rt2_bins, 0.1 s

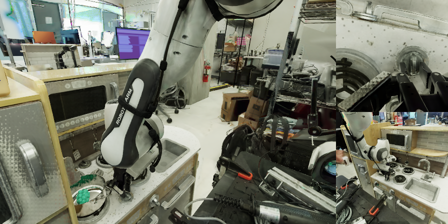R 606 104 30, 0 -1 -100, -27 96 -1, 21. Camera 191 367 529, 61 -70 -37, -75 -66 3

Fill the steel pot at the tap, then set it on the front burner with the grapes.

0 128 128 130 128 128 128 192
